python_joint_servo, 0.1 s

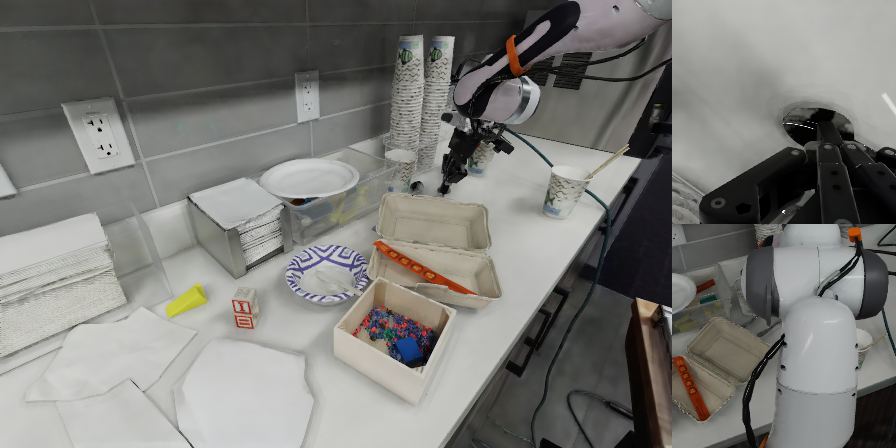R joints -40 34 6 -102 13 142 -81, 574 -369 17, 19 10 -98, -57 82 -2, 0. Camera 376 502 430, 46 -71 -54, -84 -55 0
arm.servo_j([-0.706, 0.588, 0.100, -1.787, 0.220, 2.470, -1.409])
arm.gripper.move(0.000)

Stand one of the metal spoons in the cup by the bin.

arm.servo_j([-0.739, 0.584, 0.101, -1.776, 0.207, 2.411, -1.484])
